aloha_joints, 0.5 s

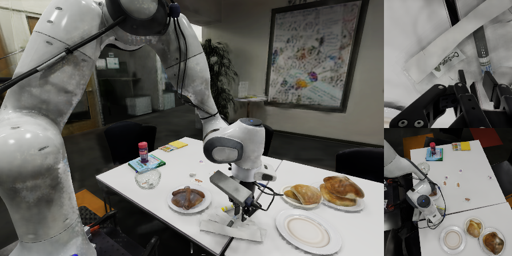R joints -17 30 -14 -130 31 157 -38, 438 -280 45, 4 5 -100, 37 93 6, 30. Camera -99 -463 534, 78 55 -29, 57 -82 -3
[-0.293, 0.524, -0.244, -2.270, 0.549, 2.741, -0.660, 0.34]

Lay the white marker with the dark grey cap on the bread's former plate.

[-0.230, 0.513, -0.254, -2.257, 0.421, 2.726, -0.703, 0.34]
